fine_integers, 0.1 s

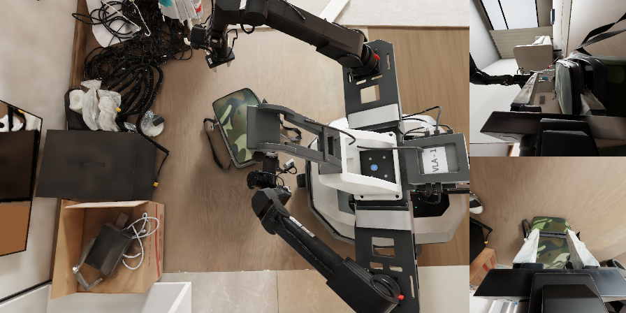R 386 -426 248, 1 0 -100, -91 -41 -1, 49. L 186 -141 188, -6 -100 -4, 8 4 -100, 60. Camera 328 113 1193, 0 -18 -98, -100 -1 0
38578,-42575,24754,-26305,17041,-118,4895,18639,-14148,18805,1575,22602,-21660,5956

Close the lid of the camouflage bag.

38577,-42586,24755,-26293,17070,-122,4968,18774,-12288,18465,1559,22658,-21698,5995
